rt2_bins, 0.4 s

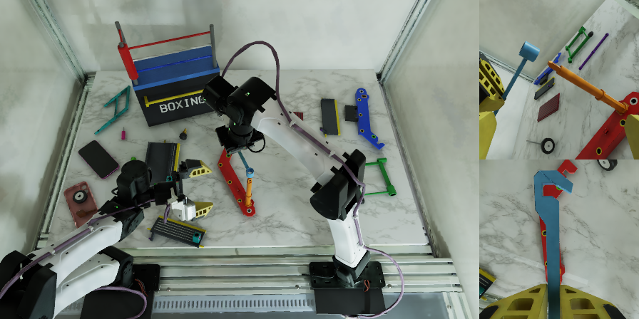R 287 -9 221, 19 7 -98, 38 -93 0, 7. L 183 66 188, 18 -97 -15, -61 1 -79, 92. Camera -170 -5 946, 50 -1 -87, -1 -100 1

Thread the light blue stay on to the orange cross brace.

0 126 127 119 127 122 130 255 128 128 128 128 128 128 2
